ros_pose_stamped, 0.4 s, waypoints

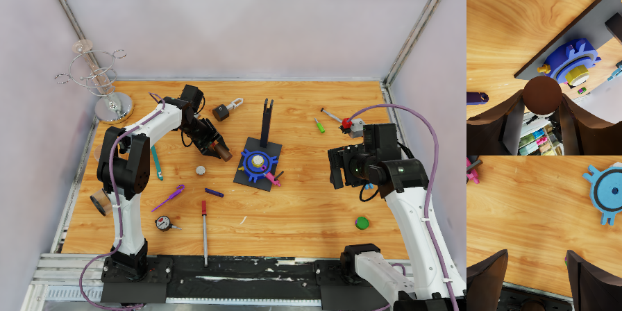R 218 -270 203, 56 15 -82, 26 -97 0, 62. L 366 74 84, 6 -51 -86, 55 -70 46, 32. Camera -163 7 962, 50 3 -86, 2 -100 -2
right_pose: {position: {x: 0.2180, y: -0.2700, z: 0.2030}, orientation: {x: -0.945, y: -0.123, z: -0.300, w: 0.040}}
right_gripper: {position: 0.0624}
left_pose: {position: {x: 0.3660, y: 0.0736, z: 0.0838}, orientation: {x: 0.921, y: 0.284, z: -0.046, w: 0.262}}
left_gripper: {position: 0.0318}

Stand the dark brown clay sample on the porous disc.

right_pose: {position: {x: 0.2180, y: -0.2700, z: 0.2031}, orientation: {x: -0.945, y: -0.124, z: -0.300, w: 0.041}}
right_gripper: {position: 0.0630}
left_pose: {position: {x: 0.3650, y: 0.0401, z: 0.1294}, orientation: {x: 0.931, y: 0.001, z: 0.106, w: 0.350}}
left_gripper: {position: 0.0000}
